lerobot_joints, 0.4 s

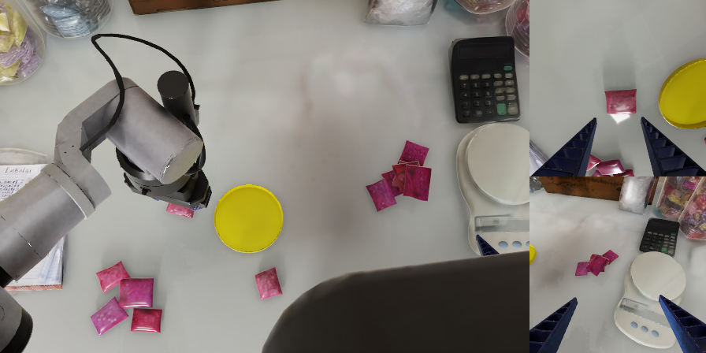R joints 50 -54 1 -132 -17 10 -69, 240 -318 155, 78 21 -58, 26 -97 0, 103. L joints -51 36 -55 -78 55 82 65, 367 157 45, -1 0 -100, -40 -92 0, 59. Camera 132 44 919, 28 -4 -96, -13 -99 0
{"right_j1.pos": 49.6, "right_j2.pos": -54.4, "right_j3.pos": 1.4, "right_j4.pos": -132.3, "right_j5.pos": -17.5, "right_j6.pos": 10.2, "right_j7.pos": -68.8, "right_grip.pos": 100, "left_j1.pos": -51.2, "left_j2.pos": 35.8, "left_j3.pos": -55.0, "left_j4.pos": -78.4, "left_j5.pos": 55.3, "left_j6.pos": 81.6, "left_j7.pos": 64.5, "left_grip.pos": 57}

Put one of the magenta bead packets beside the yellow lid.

{"right_j1.pos": 49.6, "right_j2.pos": -54.4, "right_j3.pos": 1.4, "right_j4.pos": -132.3, "right_j5.pos": -17.5, "right_j6.pos": 10.2, "right_j7.pos": -68.8, "right_grip.pos": 100, "left_j1.pos": -39.4, "left_j2.pos": 57.5, "left_j3.pos": -56.7, "left_j4.pos": -110.7, "left_j5.pos": 55.3, "left_j6.pos": 80.3, "left_j7.pos": 73.6, "left_grip.pos": 58}
